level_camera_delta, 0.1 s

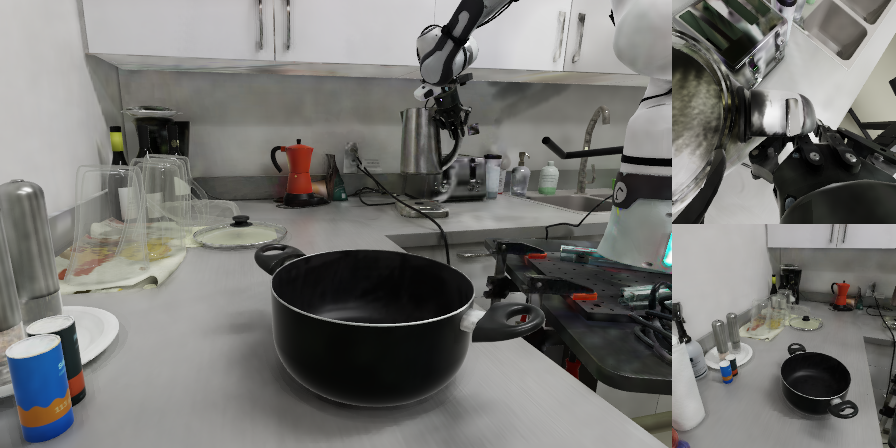R 402 17 1338, 42 86 29, 75 -14 -65, 24. Camera 282, 0 23 97, 100 0 0

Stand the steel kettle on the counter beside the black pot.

R473482462498496499476
